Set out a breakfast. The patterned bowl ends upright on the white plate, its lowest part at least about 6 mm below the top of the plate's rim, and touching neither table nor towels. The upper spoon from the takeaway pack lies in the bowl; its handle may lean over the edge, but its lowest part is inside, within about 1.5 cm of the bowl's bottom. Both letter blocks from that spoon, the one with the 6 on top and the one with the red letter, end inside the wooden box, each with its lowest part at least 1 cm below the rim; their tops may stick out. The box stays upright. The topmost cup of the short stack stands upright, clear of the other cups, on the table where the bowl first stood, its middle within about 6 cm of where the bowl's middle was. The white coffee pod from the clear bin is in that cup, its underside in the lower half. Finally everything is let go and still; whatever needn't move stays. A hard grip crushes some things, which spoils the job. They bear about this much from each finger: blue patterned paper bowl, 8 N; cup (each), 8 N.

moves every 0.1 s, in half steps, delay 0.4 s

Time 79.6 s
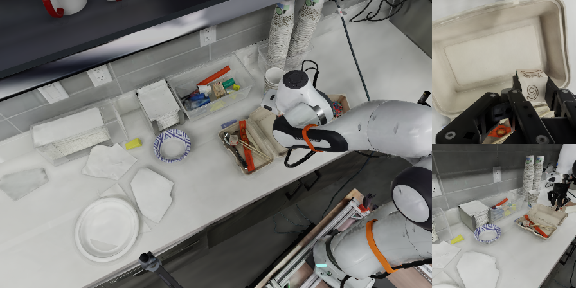C564 R567753390511599510527507404030e606626293

R564500556498502508490
R550502550498502506490
R554504554498502504490
R556506558498502504490
R566508564496504504490
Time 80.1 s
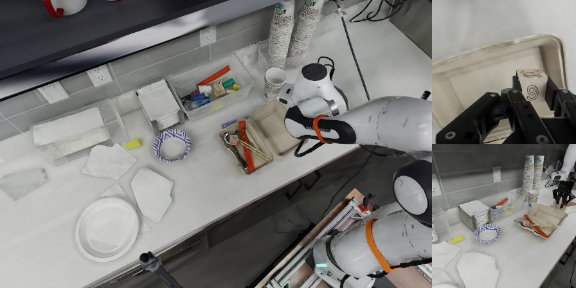C564 R579753395509599508523506403030e608626294

R552508556
R556508558496502502490
R560508558496502502490
R572508562496504504490
R556508552
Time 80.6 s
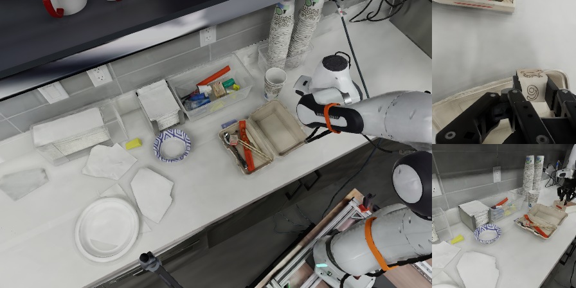C564 R592752401506600507519506402030e609627296

R560508554494502502490
R562508556494502502490
R572506562494504504490
R556508554494502502490
R560508554494502502490
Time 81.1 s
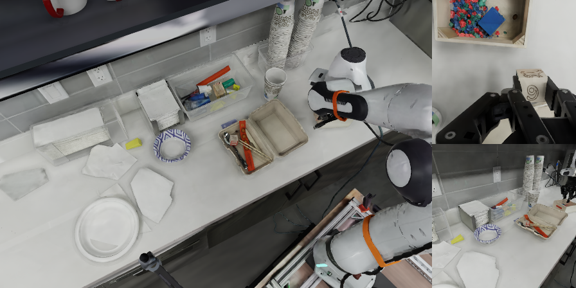C564 R604752408504600506515505401030e608628301

R564510556494502502490
R568510560494502502490
R558510554
R552510550494502502490
R542510546
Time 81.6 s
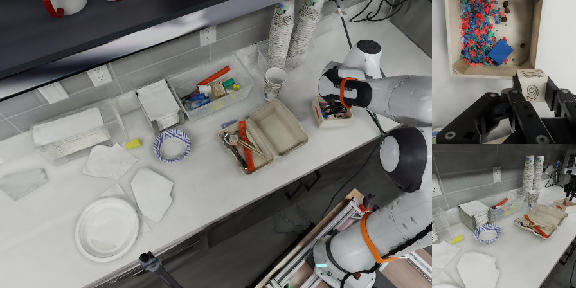C564 R616752414503600504511504401030e608630307

R538510544
R534510540496500502490
R528510536
R522510534
R518510532
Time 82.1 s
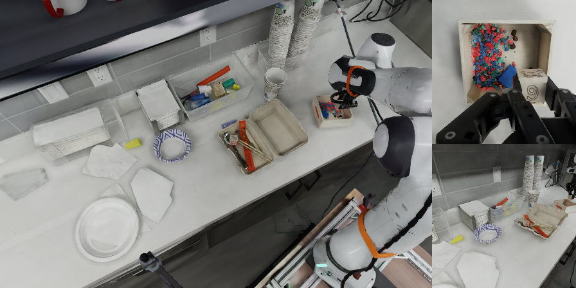C564 R627752420502600503508503400030e607632314

R518510530496498502490
R518510528
R518510528
R512510526
R506510522
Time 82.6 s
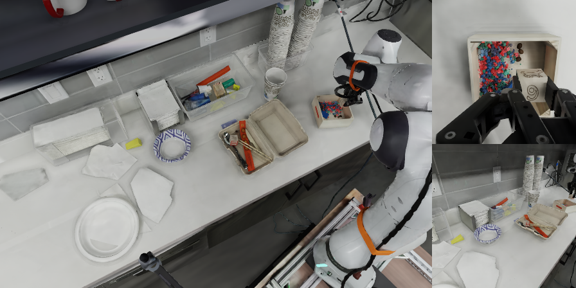C564 R632752423501600502507502400030e607633317

R502510520
R500510518
R500510518
R500510516
R500510516
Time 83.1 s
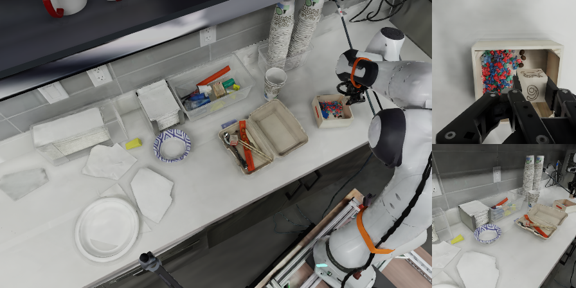C564 R634752424501600502506502400030e608634319

R500508512
R500506508
hold
hold
R498496496
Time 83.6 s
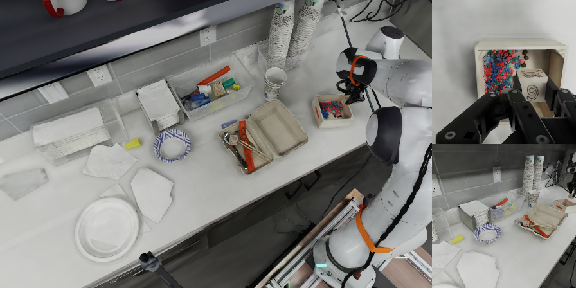C564 R634753426501600501507501400030e607635321

R498496496
R496496496
R496496496
R496496496
R496496496
R498496496
R498496496
R498498496
R498500496
R500502496
R500502496
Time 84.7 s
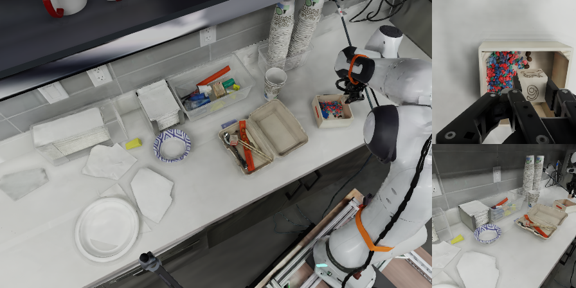C564 R634753427501600500508500400030e607636323

R500502496
hold
hold
hold
hold
hold
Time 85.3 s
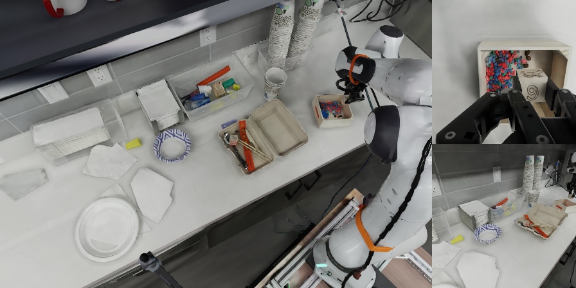C564 R634753427500600500508500400030e607636322

R496530500
R492556500
R492566502
R496574506
R502570510
R506564514
R508554514
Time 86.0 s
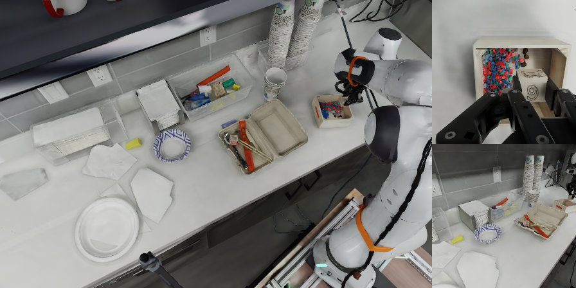C564 R633756425500600500508500400030e607636322

R508546516
R508538516
R506528514
R506526514
R506528514
